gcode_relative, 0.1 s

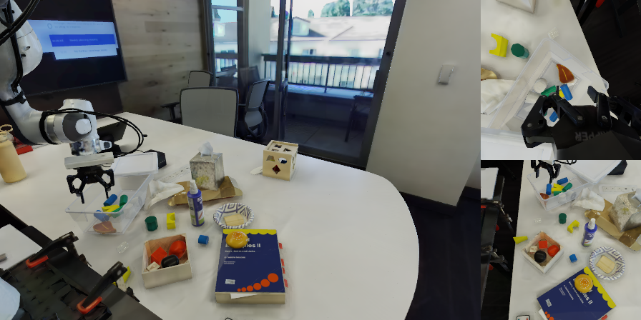R 390 286 124, -17 -11 -98, -86 50 9, 71. Camera 9 -546 638, 77 46 -44, 51 -86 -2

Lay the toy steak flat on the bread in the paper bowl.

G91 G1 X0.4 Y0.3 Z-0.3 A0.0 B0.0 C0.0 S71.7
